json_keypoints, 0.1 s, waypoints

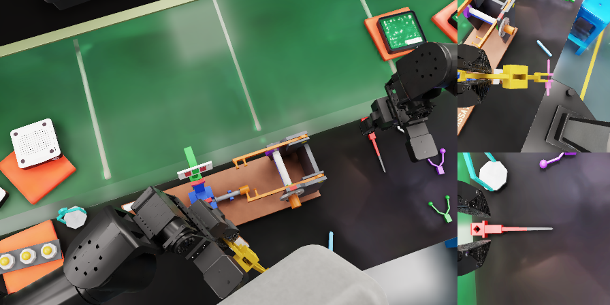R 409 -424 42, 3 -1 -100, 6 100 -1, 34. L 251 4 236, -14 -33 -93, -41 88 -25, 8. Camera 153 38 1142, 28 -9 -96, -32 -95 0
{"right": {"points": [405.3, -422.4, 162.1, 407.6, -451.1, 42.5, 411.1, -397.1, 41.9]}, "left": {"points": [267.9, 44.2, 348.1, 244.8, 16.4, 232.8, 256.3, -8.1, 239.8]}}

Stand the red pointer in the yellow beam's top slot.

{"right": {"points": [405.2, -422.0, 155.6, 408.2, -448.9, 36.1, 411.6, -399.0, 35.4]}, "left": {"points": [267.9, 43.6, 348.0, 246.3, 12.3, 233.8, 254.6, -5.2, 238.8]}}
